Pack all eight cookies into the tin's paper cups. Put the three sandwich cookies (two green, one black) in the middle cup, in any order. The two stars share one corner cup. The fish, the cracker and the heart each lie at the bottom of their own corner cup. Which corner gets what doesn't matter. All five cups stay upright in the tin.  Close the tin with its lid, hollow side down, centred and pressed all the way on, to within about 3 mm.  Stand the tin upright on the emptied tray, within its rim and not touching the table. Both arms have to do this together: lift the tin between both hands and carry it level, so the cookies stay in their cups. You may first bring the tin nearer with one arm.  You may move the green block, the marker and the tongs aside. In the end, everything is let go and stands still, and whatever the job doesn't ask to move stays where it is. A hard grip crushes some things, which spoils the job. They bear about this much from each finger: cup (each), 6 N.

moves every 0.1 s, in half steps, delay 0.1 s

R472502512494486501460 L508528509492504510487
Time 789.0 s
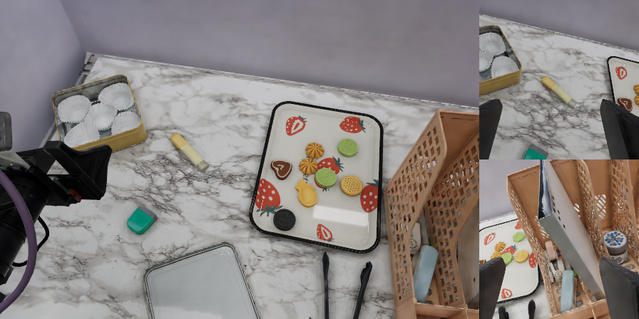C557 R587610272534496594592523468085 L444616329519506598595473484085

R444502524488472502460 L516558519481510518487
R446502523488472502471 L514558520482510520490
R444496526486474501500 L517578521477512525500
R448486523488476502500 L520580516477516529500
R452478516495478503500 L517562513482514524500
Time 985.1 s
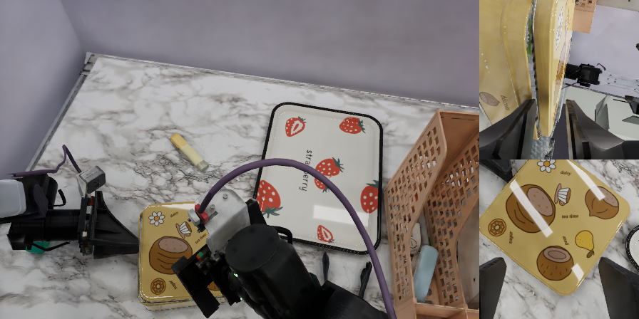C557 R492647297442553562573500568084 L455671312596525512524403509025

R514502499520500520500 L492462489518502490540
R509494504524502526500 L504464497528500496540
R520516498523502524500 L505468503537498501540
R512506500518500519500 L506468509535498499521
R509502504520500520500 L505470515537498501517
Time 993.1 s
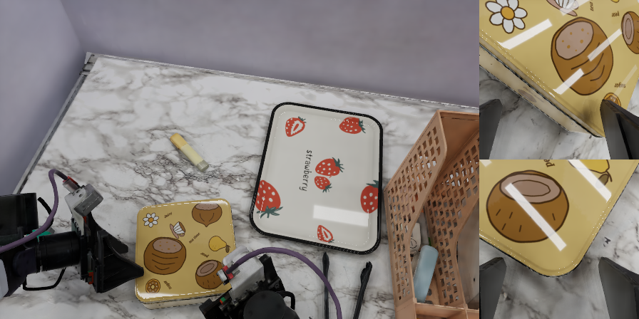C557 R497682295445548568578500563084 L455674307583543535555445437085

hold
L501502526497484496500
L502502551494472491500
L503504573493460487500
L504510581491454484500
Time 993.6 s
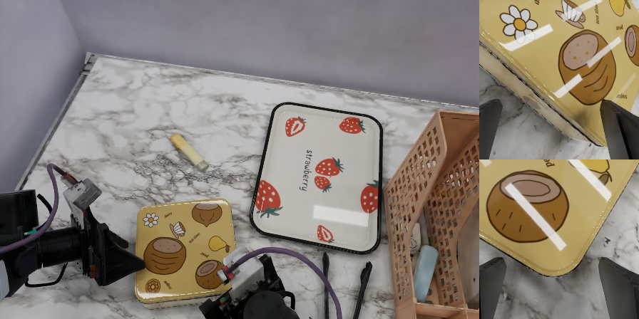C557 R497682295445548568578500563084 L455674311582542540558443442085

L501508587492450481500
L500502592494446483500
L499494596498446482500
L498492590499448484500
L496492572502458487500
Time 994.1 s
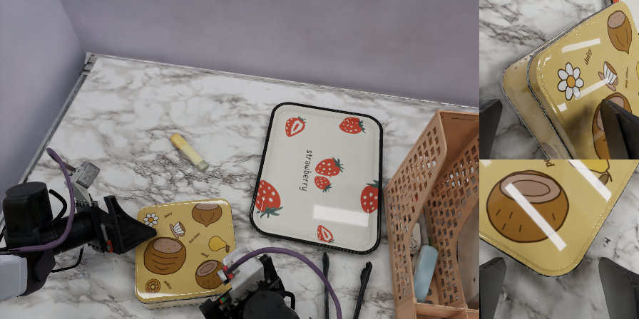C557 R497682295445549568578500563084 L456677324572540557565433465085

L498490562502464489500
L503488553504468491500
L506490548505472493500
L507490544507476494500
L501490535507482496500
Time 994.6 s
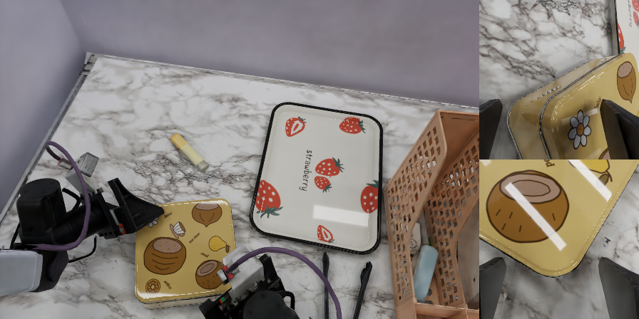C557 R497682295445549568578500563084 L457678333563539567566428480085

L502488528510488498500
L506486521510492500500
L512486518510494500500
L517488515510496500500
L513488514510496500500
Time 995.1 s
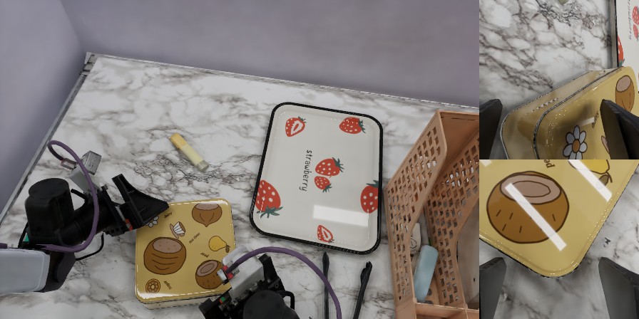C557 R497682295445549568578500563084 L459678334560539570566427484085

L505490515510496500500
L501490514510496500500
L497492515508496500500
L497492513508496500500
L498492513509496502500
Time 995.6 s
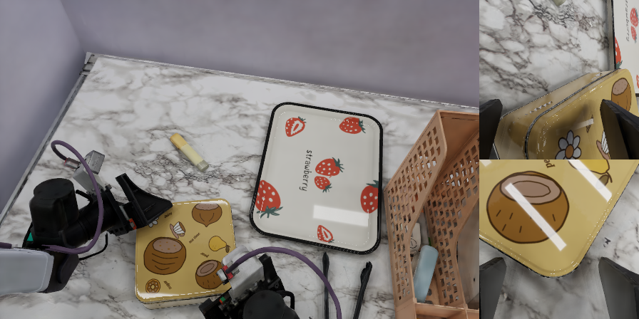C557 R497682295445549568578500563084 L461677335559538571566427484085

L498492511509498502500
L499494506506498501500
L499496504
hold
hold
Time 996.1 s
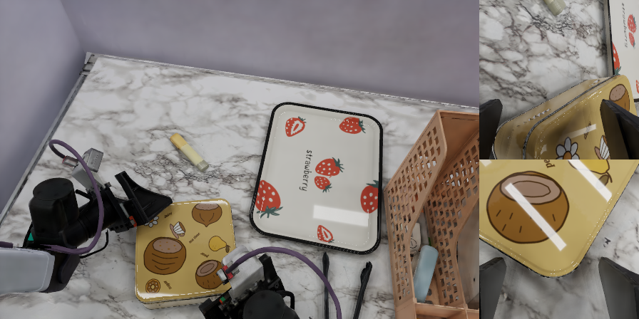C557 R497682295445549568578500563084 L460676336558536573567428482085

L502504498
L501504496
L501504496
L499502496
hold
L499502496
hold
R484502503 L501504494
R469502506 L500504492
R464506505498500498500 L502506489
R471512498495502497500 L503504487
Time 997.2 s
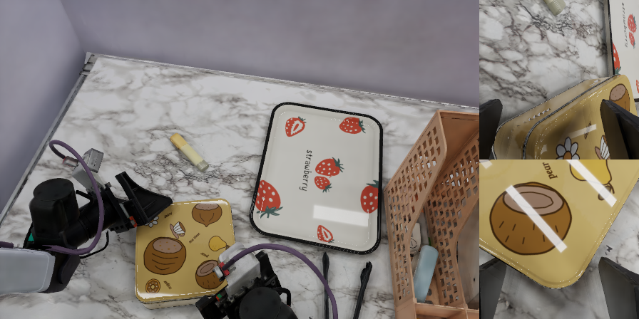C557 R495682296445548568578500563084 L461676336558536573567428482085

R483512497495502495500 L507500482
R488512500495504497500 L510496480
R480500504498502502500 L517498472497504496500
R473488508502502508500 L527502460491512494500
R466470513507500515500 L537502452487520488500
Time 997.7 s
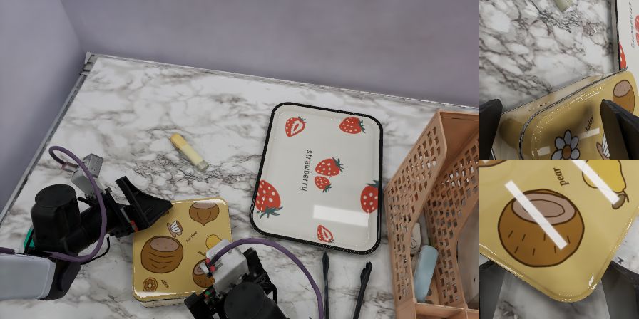C557 R492683297446550567577499563085 L460678335555537575569429485085

R459452519513500522500 L548502443485526485500
R457440521513500526500 L548498445485526485500
R456430523516502527500 L549494449487526484500
R454416524518502529500 L549488451487526484500
R454402524521502532500 L550482455487526484500
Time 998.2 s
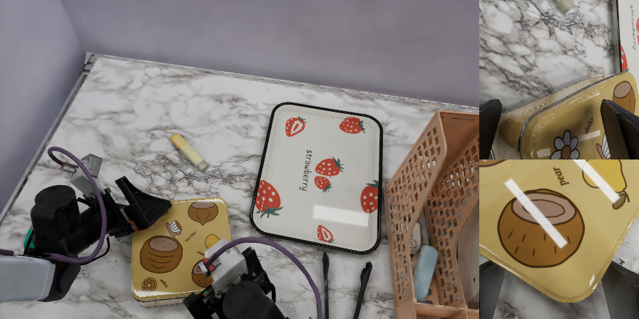C557 R491683297446551567577499563085 L460677335554537576570430485085

R454394524519502531500 L551468461489528484500
R456388523519502531500 L553456469491528484500
R456366523519502531500 L552440467491528484500
R457346521521500532500 L550428465491528484500
R455354521521500534500 L545442462491526484500
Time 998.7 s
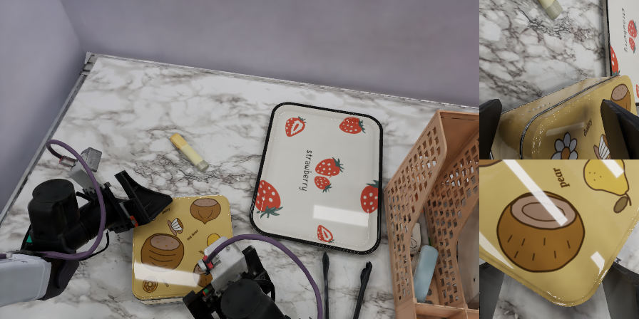C557 R492681297447552567578498562085 L461672336555536576569430484085

R469350531521500532500 L557440468489528484500
R485354538520500531500 L567446470485528485500
R511378543517500525500 L591460484483532487500
R528396545519500523500 L606466497485532487500
R525414542520500520500 L600486500485528487500
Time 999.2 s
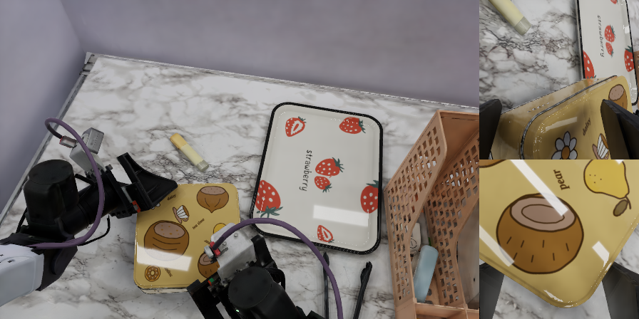C557 R496671299449552568580499560085 L466660339559533574567429478085

R523424542522500520500 L602506500481528488500
R525428544523500522500 L604510499482528489500
R522422547525500523500 L602498500485526489500
R525414554528500525500 L609488502489528488500
R526412556529502525500 L611488502487528488500
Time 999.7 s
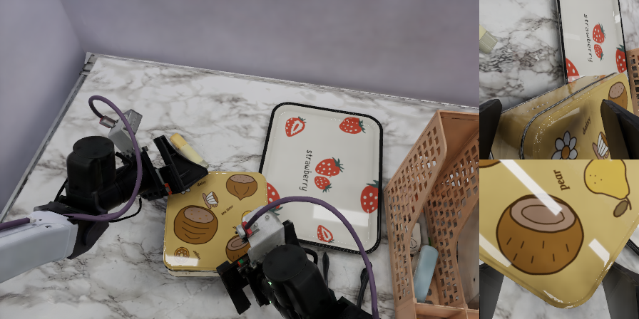C557 R507671305453554570583499556085 L480661346564535569566429475085

R521416553529500525500 L601494496485528489500
R523416552531500522500 L607500493483528489500
R525416554531500522500 L608502490482528491500
R519416553533500522500 L602502488482528491500
R522414557533500522500 L608500488482528491500
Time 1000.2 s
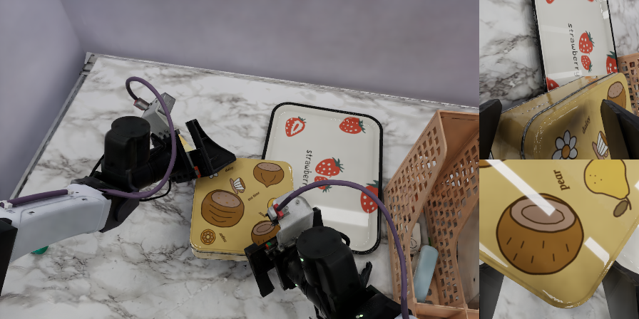C557 R518671311457554572586500551085 L493661354568535565564429471085

R523412561535500520500 L609500486482530491500
R520412559537500519500 L605500483482528491500
R520408567537498519500 L611498482484530491500
R521406575538498517500 L613498481482530493500
R516406576538498517500 L608498478482530493500
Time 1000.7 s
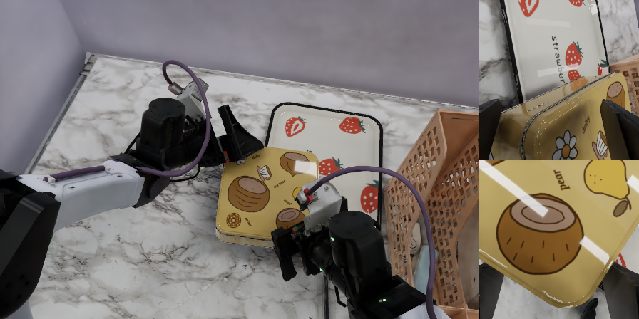C557 R529671317461554575589500546085 L507661361572535560562428468085

R516404580538498517500 L614498477484532493500
R519404584540498514500 L613498475484534493500
R514406581540496514500 L608498470482534493500
R521406582539496512500 L616498466482536493500
R523408583539496512500 L619498462482540493500
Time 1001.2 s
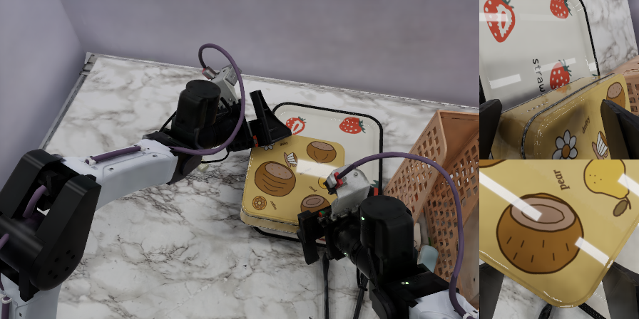C557 R540670323466554577592501540085 L521661369575535556560428465085

R519406582539496510500 L614496457482540493500
R521408585541496510500 L617502454484542493500
R524408587543496510500 L621508451483542495500
R515408583545494509500 L609508443483542495500
R505436566540492508500 L597520437487540495500
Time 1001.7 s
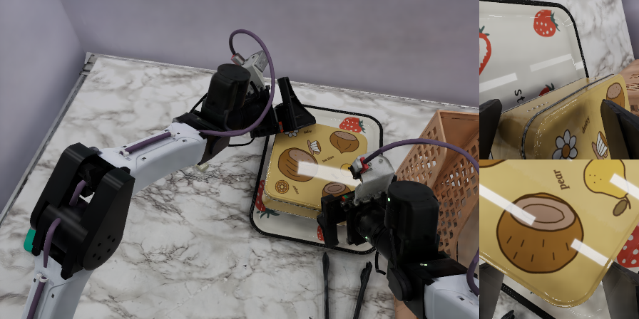C557 R551671330470553579594501535085 L535661377578534552557428461085

R494462552538490507500 L581530428487538495500
R488462549538490507500 L575526428489538494500
R484470544538490507500 L567544419487538495500
R480472541538490507500 L559558410485536497500
R478464541540490506500 L553550412487536495500
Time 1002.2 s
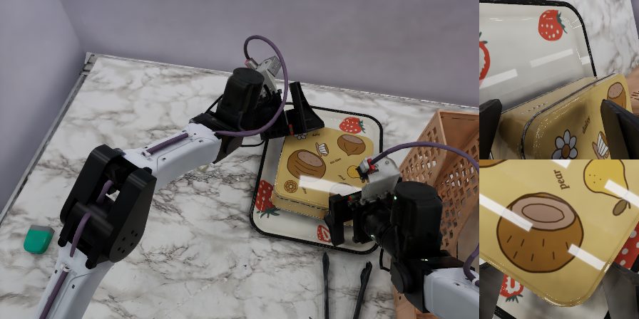C557 R555677332471554579594502533085 L539669379579537550558428462085

R478464541540490506500 L552546414489534494500
R480462543540490506500 L553542418490534492500
R480464543538492507500 L553534420490532492500
R481472538534492507500 L553534420488532492500
R482482530530494506500 L553540418485532495500
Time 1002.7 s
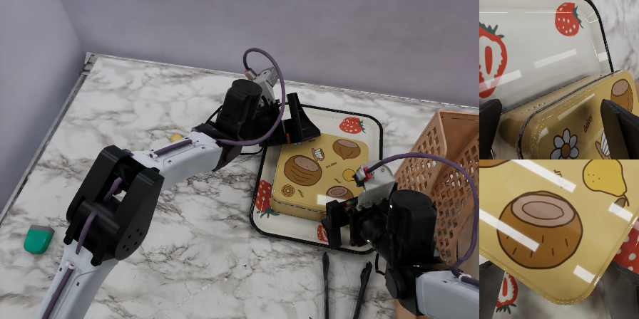C557 R555682334470550581594500535086 L538676380579536551558429460085

R484492524526496505500 L552550414483532495500
R486502513517496503500 L547562411477530499500
R488512502507496503500 L541574410472528504500
R494524489498498500500 L531576420473524506500
R498536480492500500500 L521576432475520507500
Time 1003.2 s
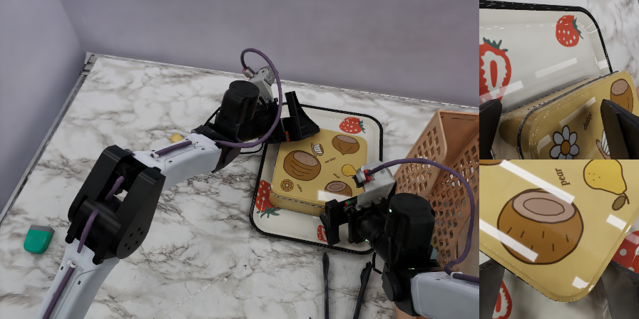C557 R554682336469544584594499535086 L538675382579531553557430457085

R505540473489502498500 L509566455479514508500
R509544463487502497500 L500554478485510507500
R505526454484508499500 L488526492485508507500
R499504447482514500500 L479498506487506507500
R498486449486518501500 L474500513487506507500
R495472454492518502500 L475504515489506506500
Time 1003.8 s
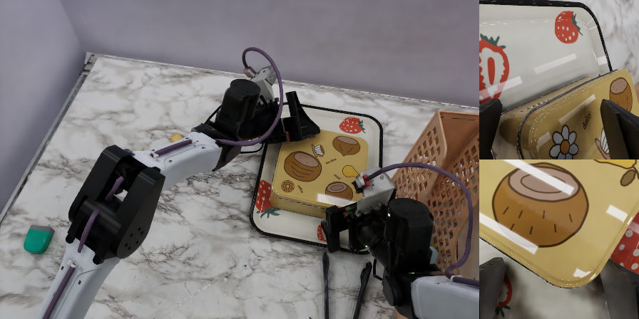C557 R555684332471549582594500533085 L538675382579533551557429458085

R496476452496520501500 L469478519495504503500
R503486444492522502500 L463458518498504502500
R502478438492522502500 L451458502495504503500
R500460441494524501500 L443450489495504505500
R497424454498522502500 L435422481
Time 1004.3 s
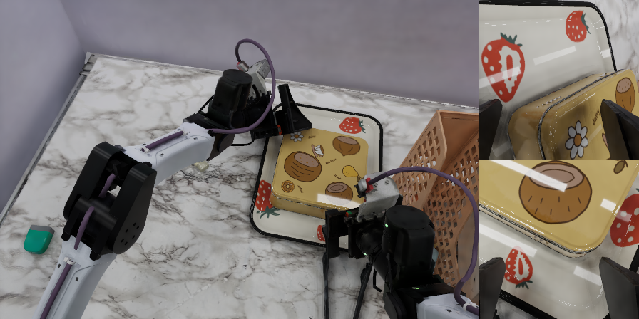C557 R554677326479549584597499524085 L533676384579538548558428462085

R495404464503522504500 L430396476
R498408462498522502500 L430380477508504498500
R498410462496522503500 L432376479509506496500
R501448467494516501500 L452406483507506496500
R507486472490512500500 L469440488506506499500
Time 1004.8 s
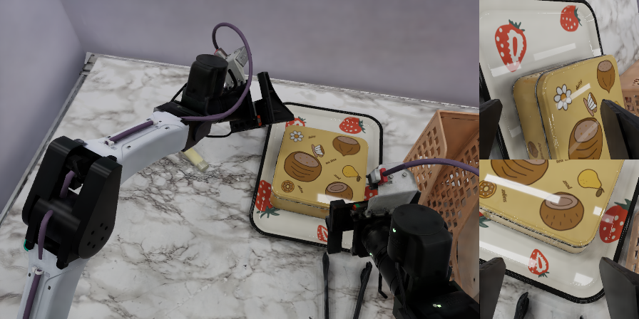C557 R552656321486544589599500516085 L522662381578539548559428464085

R508514480490510500500 L485470489502506502500
R505518485490508500500 L491488486500506502500
R500508492496506501500 L491486487500506502500
R499504494 L492482489502506502500
R497502496 L493478493
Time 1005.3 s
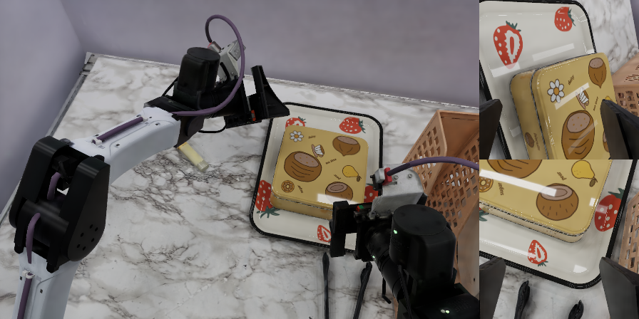C557 R553656319490548587599499512085 L520660380579539548558428463085

L493474497
L494476499
L495484503
L496496503
L498506502
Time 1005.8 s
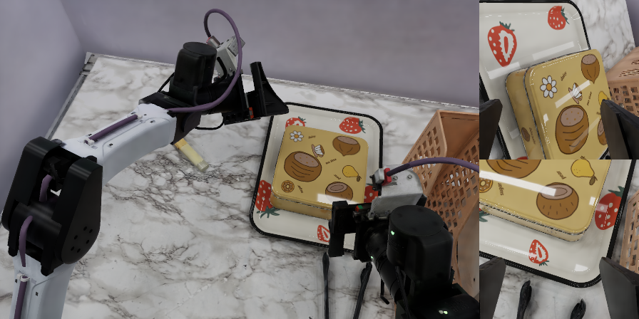C557 R553656319491548587599500510085 L519656379580538547557428460085

L500510500
L502510500
L500510500
L500508502
L500506502
L500506502
L502506502
L500506502
L500506502
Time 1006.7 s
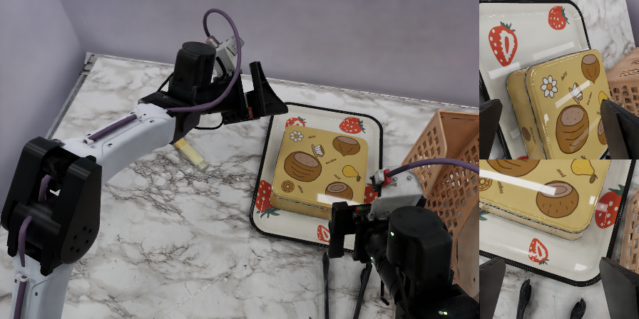C557 R553656318491548587599500510085 L519656379580538547557428460085

L500506502
L500506502
L502506502
L500506502
L500506502
L500506502
L502506502
L500504502
L500504502
L500504502
L500502502
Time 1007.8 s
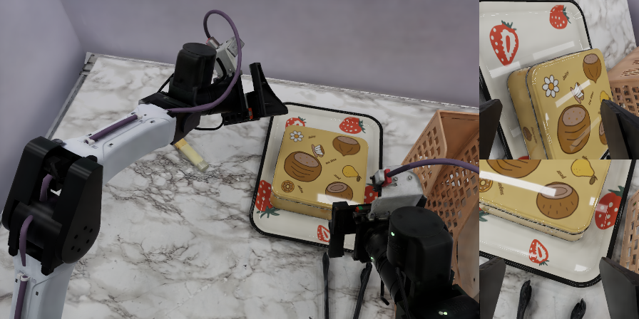C557 R553656318491548587599500510085 L519657379580538547558428460085

done
